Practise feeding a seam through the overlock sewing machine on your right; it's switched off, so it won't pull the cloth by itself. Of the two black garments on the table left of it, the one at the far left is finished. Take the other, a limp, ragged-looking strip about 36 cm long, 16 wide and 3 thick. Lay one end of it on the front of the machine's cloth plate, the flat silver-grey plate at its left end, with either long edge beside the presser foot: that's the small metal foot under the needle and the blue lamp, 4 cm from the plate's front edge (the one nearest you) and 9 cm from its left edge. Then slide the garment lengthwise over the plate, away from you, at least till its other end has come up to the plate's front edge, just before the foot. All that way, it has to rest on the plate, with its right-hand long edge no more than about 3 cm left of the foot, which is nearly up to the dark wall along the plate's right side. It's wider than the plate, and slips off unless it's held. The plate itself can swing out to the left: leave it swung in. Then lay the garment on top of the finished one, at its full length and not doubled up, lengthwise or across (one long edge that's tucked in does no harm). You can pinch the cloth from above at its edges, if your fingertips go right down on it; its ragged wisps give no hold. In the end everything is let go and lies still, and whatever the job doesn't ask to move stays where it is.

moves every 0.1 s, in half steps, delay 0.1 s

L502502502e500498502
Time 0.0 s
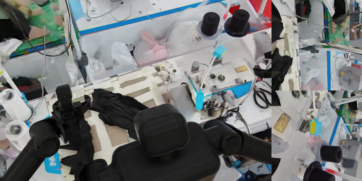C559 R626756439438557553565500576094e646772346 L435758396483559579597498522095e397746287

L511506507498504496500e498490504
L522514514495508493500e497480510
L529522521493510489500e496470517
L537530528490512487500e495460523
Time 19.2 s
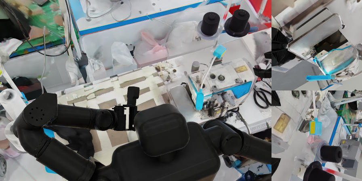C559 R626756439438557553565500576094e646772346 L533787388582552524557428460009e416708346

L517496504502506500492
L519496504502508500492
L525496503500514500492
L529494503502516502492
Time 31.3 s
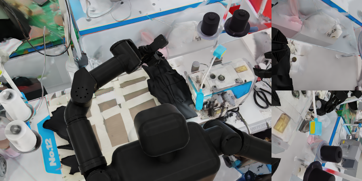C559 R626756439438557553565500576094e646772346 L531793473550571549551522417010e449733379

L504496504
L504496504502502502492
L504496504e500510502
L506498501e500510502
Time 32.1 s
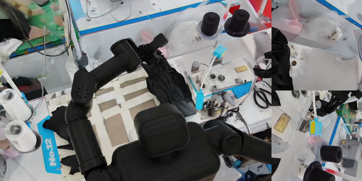C559 R626756439438557553565500576094e646772346 L530792475548571551551524418009e450734380

L507500495
L506500497
L504500498
hold
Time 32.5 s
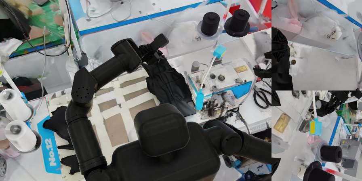C559 R626756439438557553565500576094e646772346 L531792475549571551551524417009e450734380

hold
hold
L494498501502498500492e494498497
L474492501506496503492e481488492
L444484504509492507492e464472484
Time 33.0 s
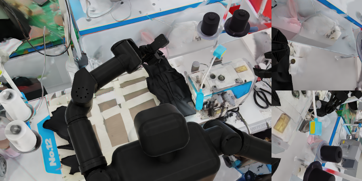C559 R626756439438557553565500576094e646772346 L531792475549571551551525418009e449733379

L414474506511488509492e449456474
L389470501513484511492e435444461
L364468490515478510492e423434446
L346466476513472509492e417430429
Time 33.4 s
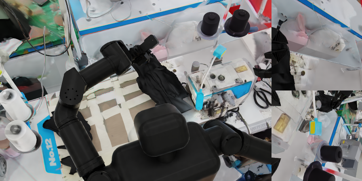C559 R626756439438557553565500576094e646772346 L513787474540568561558533425009e438725373

L328468460511466505492e413428413
L320468442508460499492e413432395
L320474420505454495492e416442381
L329480399505450489492e421456370
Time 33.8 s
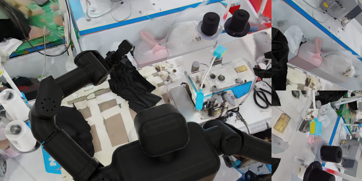C559 R626756439438557553565500576094e646772346 L479781465522564574575537445009e421712355

L349490381502448482492e428472361
L374502368499444476492e436490360
L407514360495446472492e446510365
L443524356492452469492e453528373
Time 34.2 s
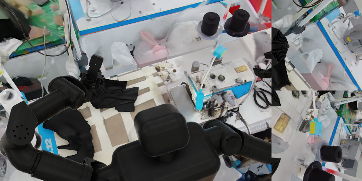C559 R626756439438557553565500576094e646772346 L450780441500562578595524480009e407708328

L475530358490456467492e462540384
L505534367488462465492e470550401
L526532380486470467492e476554418
L538528397487478473492e482552436
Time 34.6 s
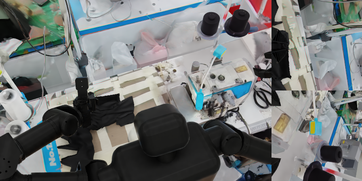C559 R626756439438557553565500576094e646772346 L446787413493570571599500510009e399716307

L541522419490486479492e489546453
L537516437492492483492e492536467
L524508463495494491492e496522480
L509502487e499510494
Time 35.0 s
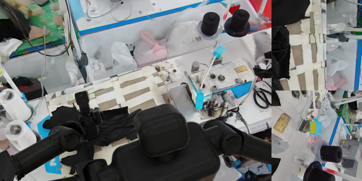C559 R626756439438557553565500576094e646772346 L453791398496576565597487521009e397725298

hold
hold
hold
hold
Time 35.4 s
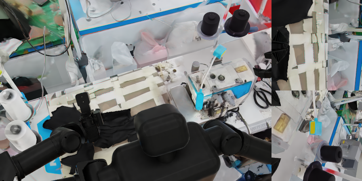C559 R626756439438557553565500576094e646772346 L453791397496576565597487521009e397727297

L493498493504498498492
L488496485505496495492
L488494481509494491492
L488490481511494491492e525728459
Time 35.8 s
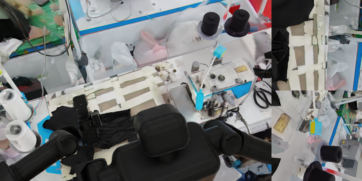C559 R626756439438557553565500576094e646772346 L451791394496575566596485523009e396740292

L490488485513494488492
L480490482511492491492
L486496487505494495492
L488496487505494495492e525530469
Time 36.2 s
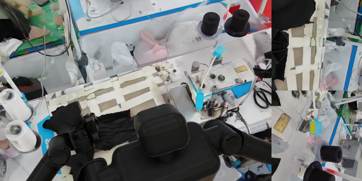C559 R626756439438557553565500576094e646772346 L448790391497570571594477526009e404774283

L486494482507494495492e536538460
L483496478509492493492
L483494478509492493492
L481494478509492495492
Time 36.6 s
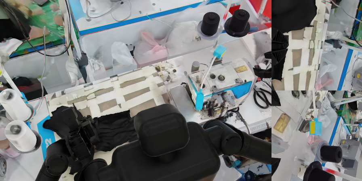C559 R626756439438557553565500576094e646772346 L445789387496566575591472529009e412782276

L481494478509492495492
L481494478507492495492e550524460
L481494478507494495492e548520464
L481494478507494495492
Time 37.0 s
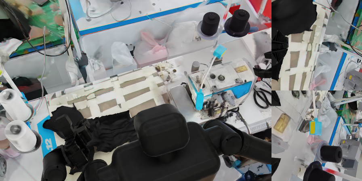C559 R626756439438557553565500576094e646772346 L442788383495562579589467532009e423790269

L479494478507492495492
L479494478509492495492
L479494478509492495492
L482494482506492497492
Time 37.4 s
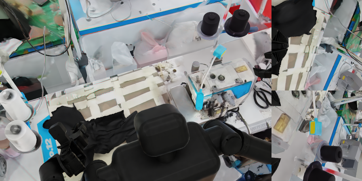C559 R626756439438557553565500576094e646772346 L438787378493557582586462534009e434795264

L482496482506492497492
L482498480506494499492e549532506
L477498478506494499492e550532510
L476492483508492497492
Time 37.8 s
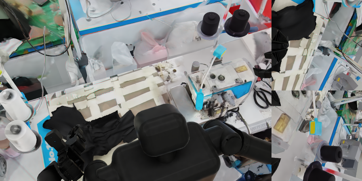C559 R626756439438557553565500576094e646772346 L435786374490554583584459536009e444800263

L476494483508492497492
L478496480508494497492
L476494481508492497492
L482496488504494500492
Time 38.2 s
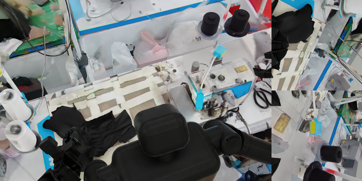C559 R626756439438557553565500576094e646772346 L430786370487550585581456538009e451804263

L482498488504496500492
L480500486504496500492
L474500483504494500492
L476500483504496500492
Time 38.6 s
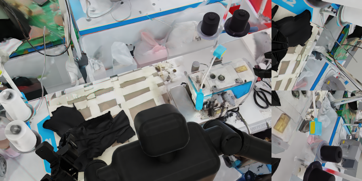C559 R626756439438557553565500576094e646772346 L426786367484549586580455540009e456805264

L474502483506496499492
L474502483506496499492
L472500483504494500492
L481500488e509498493
